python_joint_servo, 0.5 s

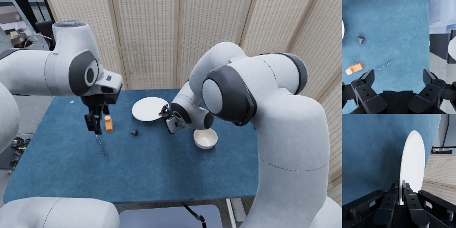R joints 23 31 2 -119 143 150 66, 588 61 66, 58 60 -55, 39 39 83, 4. L joints 0 -41 -1 -154 0 112 46, 325 248 302, -2 1 -100, -100 2 2, 85. Camera -102 16 808, 69 0 -73, 2 -100 2
right.servo_j([0.409, 0.547, 0.029, -2.072, 2.505, 2.623, 1.143])
right.gripper.move(0.004)
left.servo_j([0.001, -0.707, -0.010, -2.689, 0.002, 1.963, 0.800])
left.gripper.move(0.085)

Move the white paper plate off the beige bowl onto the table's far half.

right.servo_j([0.420, 0.618, 0.024, -2.008, 2.526, 2.623, 1.128])
right.gripper.move(0.000)
